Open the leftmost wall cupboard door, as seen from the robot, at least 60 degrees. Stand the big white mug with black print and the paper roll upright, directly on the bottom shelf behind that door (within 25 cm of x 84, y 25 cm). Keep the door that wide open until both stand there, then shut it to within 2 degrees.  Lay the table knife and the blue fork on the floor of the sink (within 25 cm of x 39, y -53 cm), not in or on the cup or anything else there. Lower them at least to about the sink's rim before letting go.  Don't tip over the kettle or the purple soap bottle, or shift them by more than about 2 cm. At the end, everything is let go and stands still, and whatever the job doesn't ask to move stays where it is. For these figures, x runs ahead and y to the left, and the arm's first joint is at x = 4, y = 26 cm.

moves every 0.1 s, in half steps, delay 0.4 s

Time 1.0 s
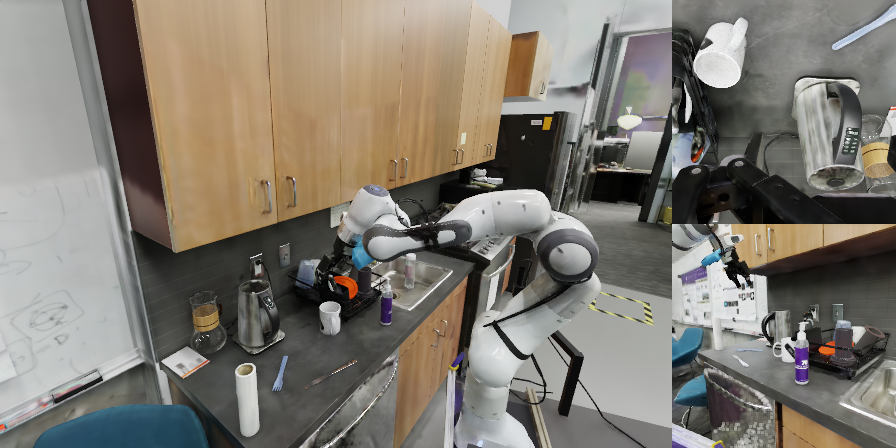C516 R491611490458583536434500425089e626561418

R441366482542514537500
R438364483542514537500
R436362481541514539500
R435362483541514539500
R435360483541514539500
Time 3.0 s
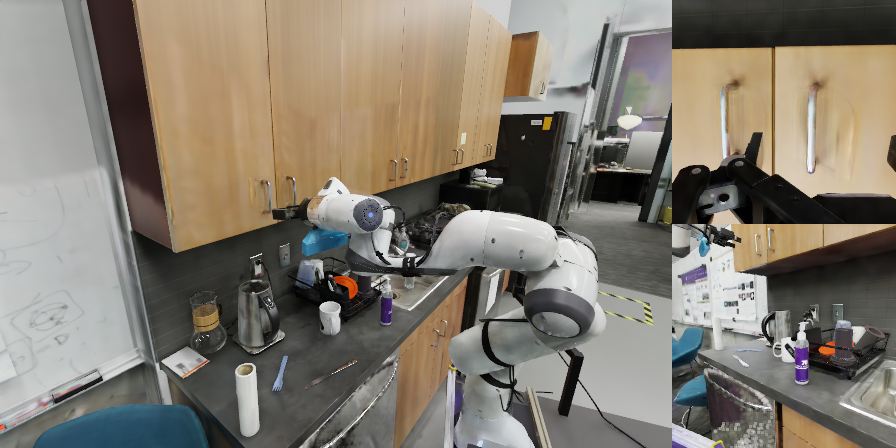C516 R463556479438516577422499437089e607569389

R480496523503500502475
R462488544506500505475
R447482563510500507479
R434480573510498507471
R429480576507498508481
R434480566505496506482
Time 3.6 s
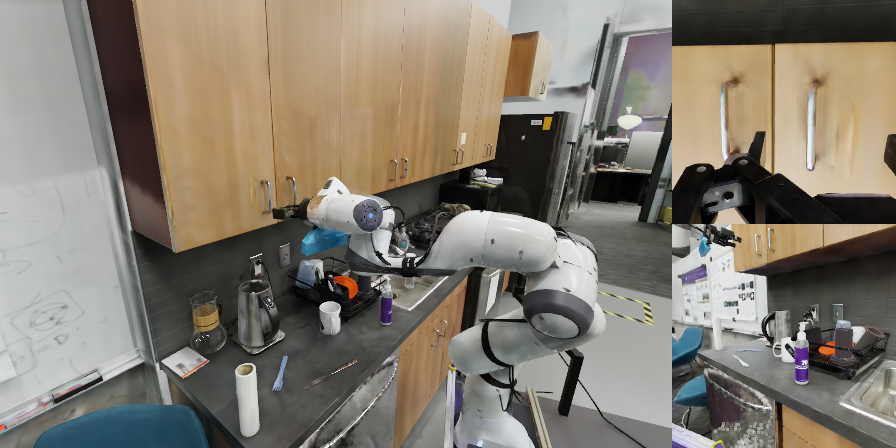C516 R462555481438514577422499437075e603569389

R439482557504496505492
R445484549
R456486534
R466486522
R477486510
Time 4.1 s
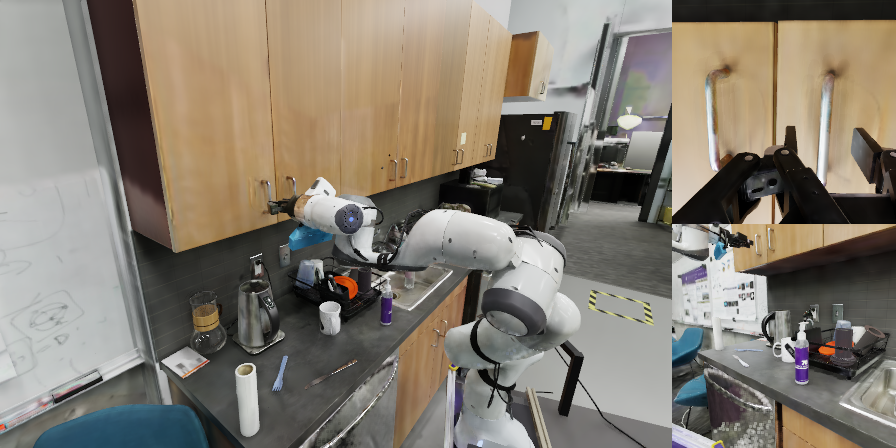C516 R453554493438507578422500438045e590569391

R484486501
R488488499499496502460
R490490497499496502460
R491492498499498502460
R491492498499498502470
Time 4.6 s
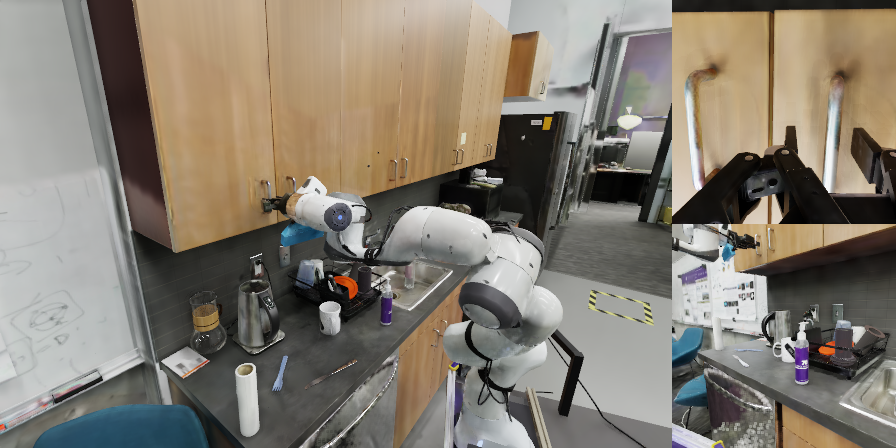C516 R447553499438506578422500438045e582569395

R493492500499498502480
R498494503499500502489
R498494503499500502489
R498494503499500502489
R498494503
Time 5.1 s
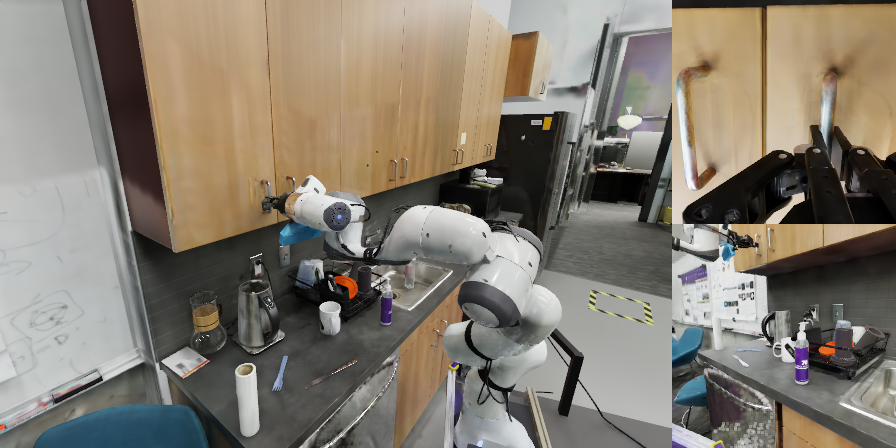C516 R446553499437506577422500437011e582568396

R498494503
R498494503
R498494503
R515494484
R531494466499504502490
R549494442499508502490
R565494419499510502490
R569494414500512500490
R570494402502512501490
R566494394502510501490
R563494392502510501490
R558494385502508501490
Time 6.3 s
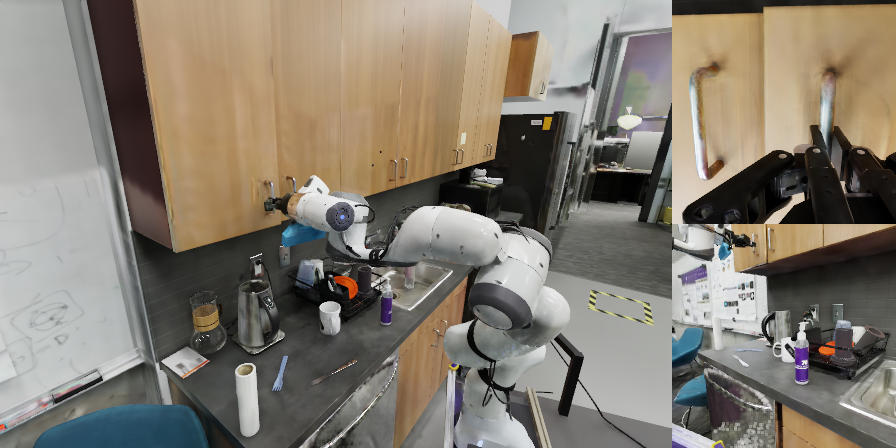C516 R451553493440507579420499440011e588569392

R554494380502508501490
R549494381503506500490
R541494378503504500490
R535494376501504498490
R530494379501504498490
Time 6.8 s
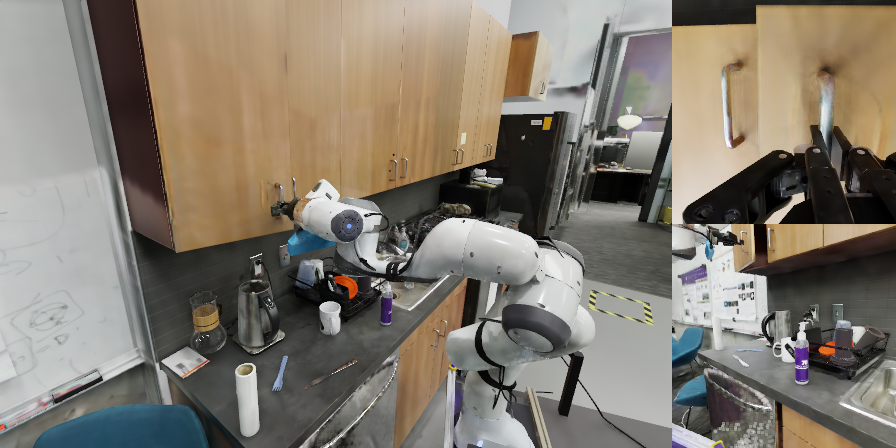C516 R460553479447507585415499447011e598573383

R521494377501504498490
R515494378501504498490
R509494383498504499490
R502494383498504499490
R497494382497506498490
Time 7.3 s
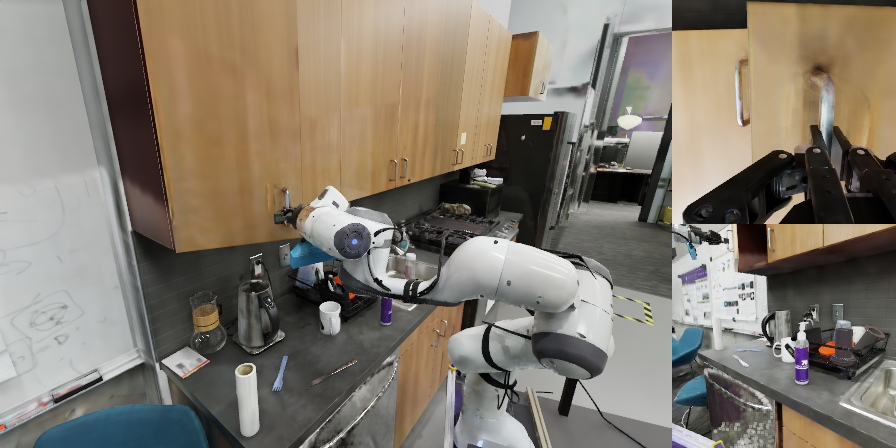C516 R467553461452505588412499452011e606579375

R492494386497504498490
R485494385497504498490
R480494389497504498490
R476494396497506498490
R470494401498508496490
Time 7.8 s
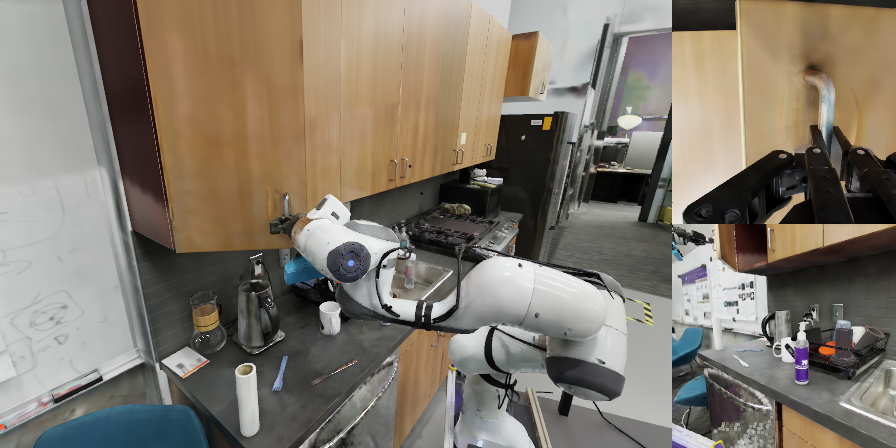C516 R468553443458504591409499458011e608584371

R464494402498508496490
R463494406498508496490
R455494405498508496490
R449494405498508496490
R448494410496508495490
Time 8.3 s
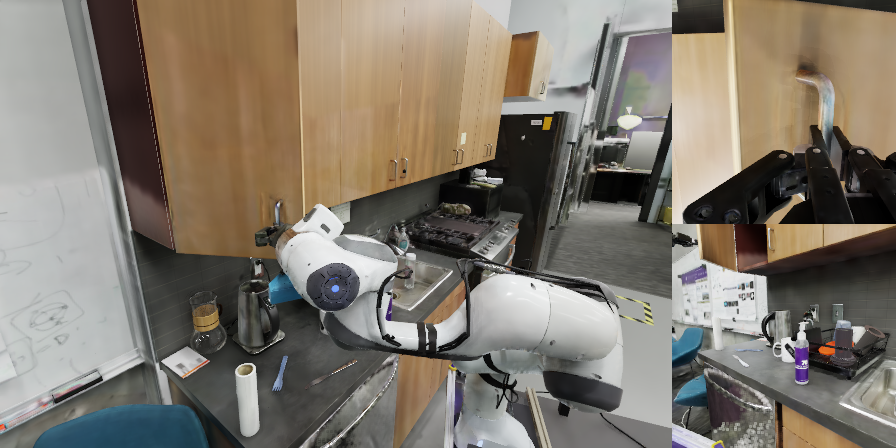C516 R465553425463504593407498463011e603587368

R459494436496504495533
R470494460496500495533
R483494482498500493532
R500500493496502492522
R509506492496502492512
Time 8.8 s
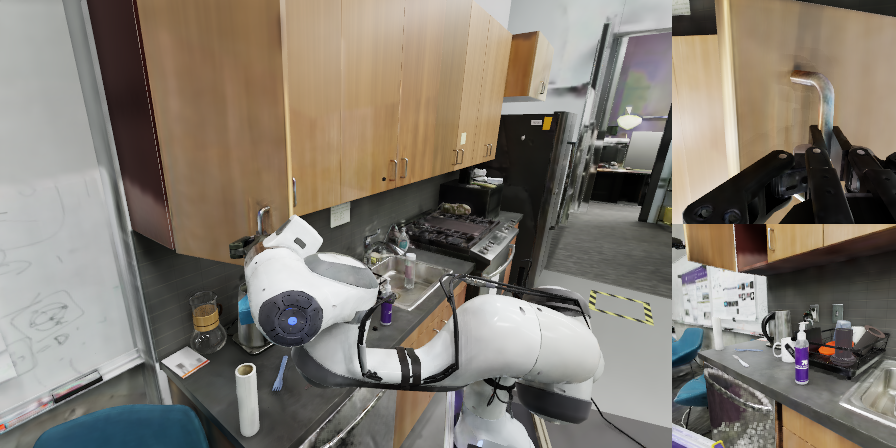C516 R458553409469504595405497469012e592590367

R510510490497502490500
R512508491499502492500
R511506496499502494500
R508502499
R509498502
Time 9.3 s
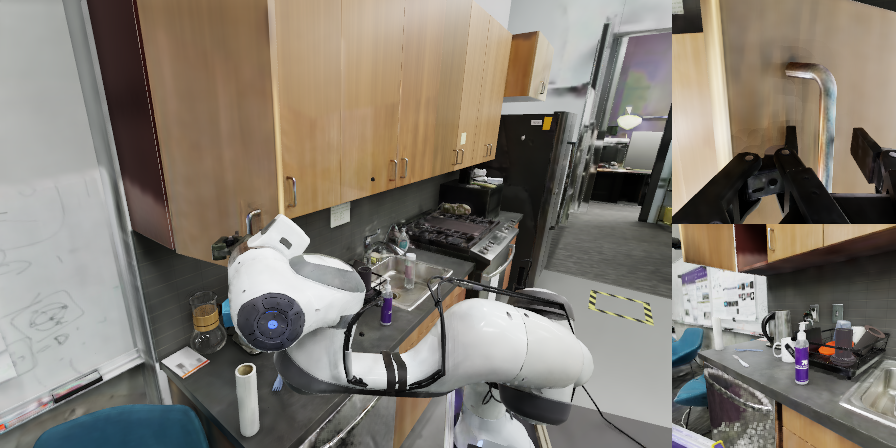C516 R455552408467505594406497467045e586592367

R506496502
R505496504
R503498502
R512504474
R521508446
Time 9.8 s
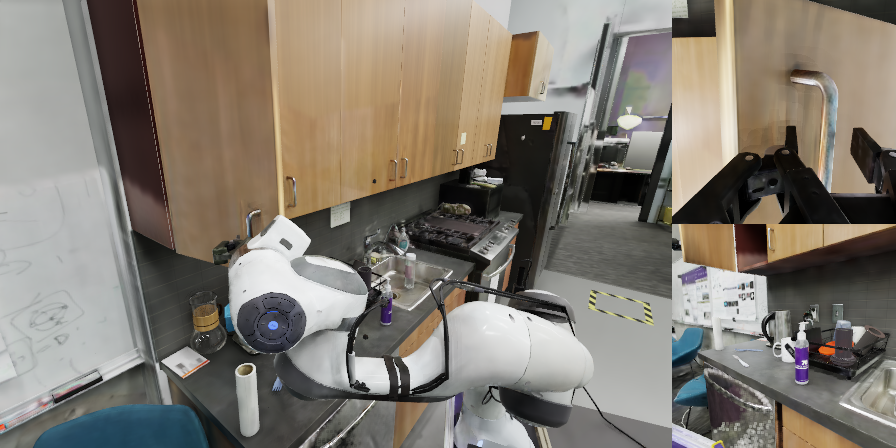C516 R456552407468506595405500468045e586592367

R524508435
R525534441494500498500
R523562457490500497500
R515568474490500497500
R515580487490500497522
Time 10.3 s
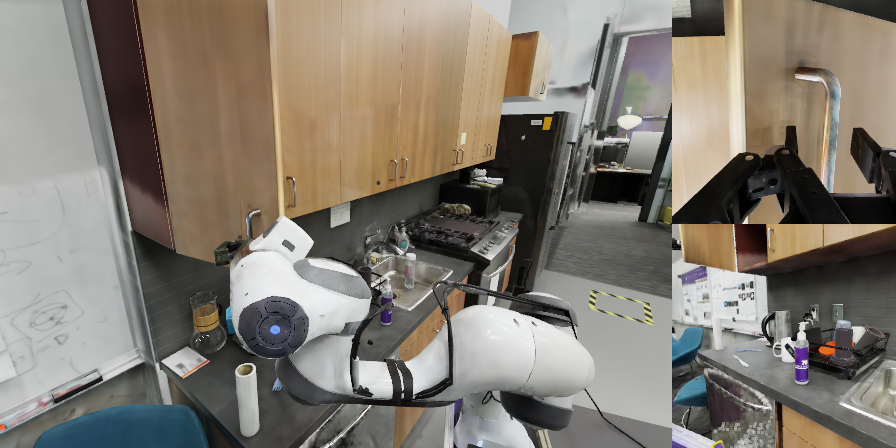C516 R459553402469506595405499469045e587594366

R516584495488500499522
R517586498487500500519
R513566500490500503509
R513558500490498503522
R510552500492498504522
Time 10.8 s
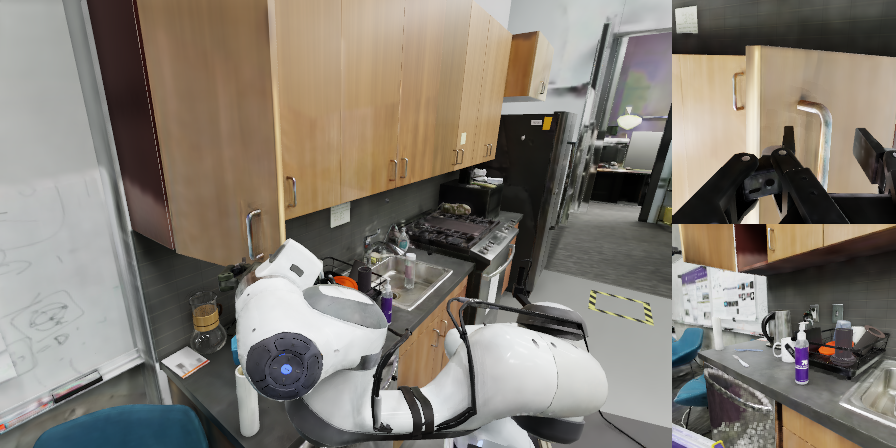C516 R462563396469512594405501469058e591596363

R508550499492498504519
R504546498492498504509
R501542498495498504500
R500538497495498504500
R500536497495498504500
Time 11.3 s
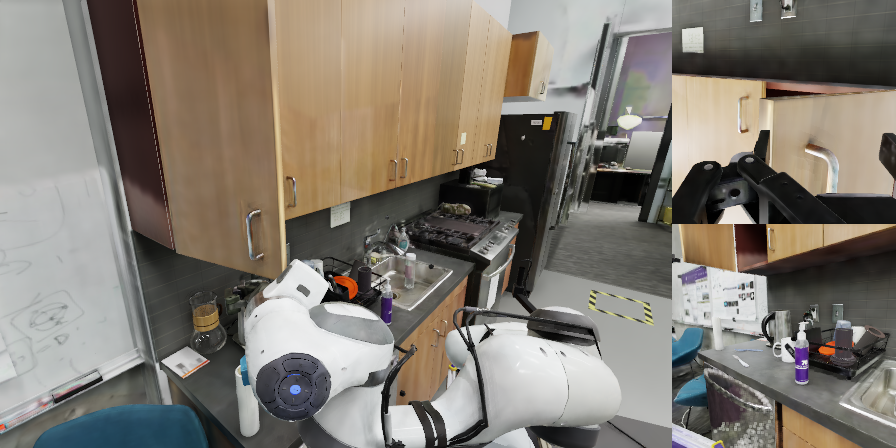C516 R465572396470516594405502469089e595598362

R500536497494498505500
R501536496495498506500
R501530496496498505500
R500524497496496505500
R498520496498496506500
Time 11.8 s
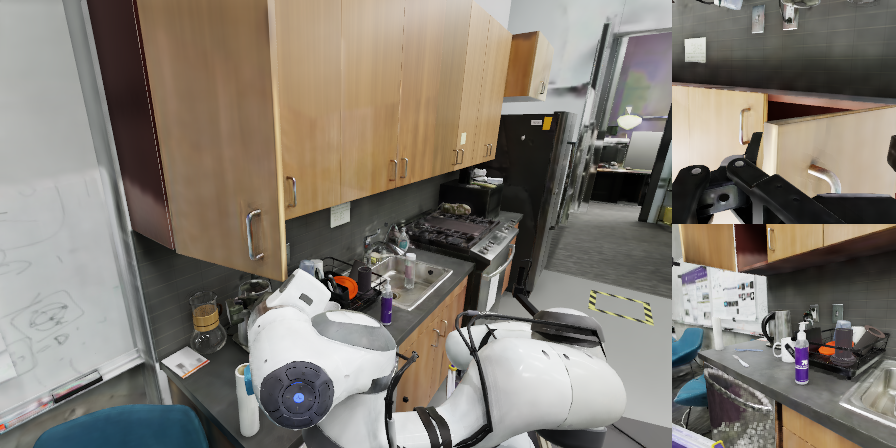C516 R466577395471519594405502470089e597598361

R497516498498496506500
R494514498498496506500
R494514498498496506500
R494512498
R496508499
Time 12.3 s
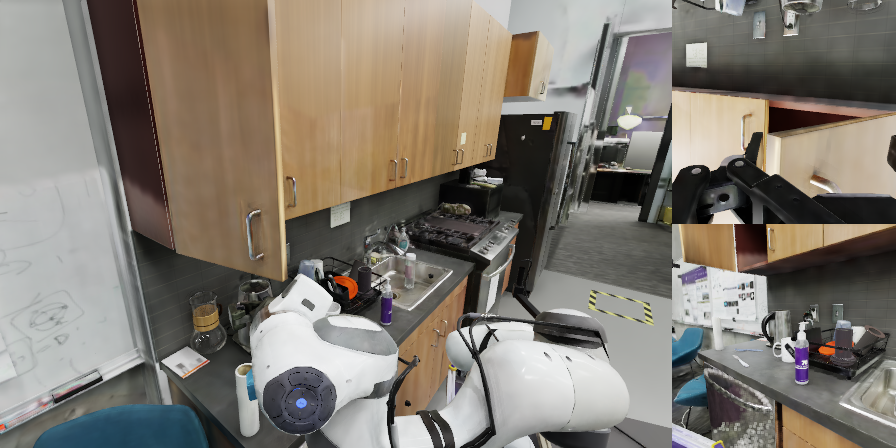C516 R466579395471520594405502470089e598598361

R497504500
hold
hold
R499496502
R500496500
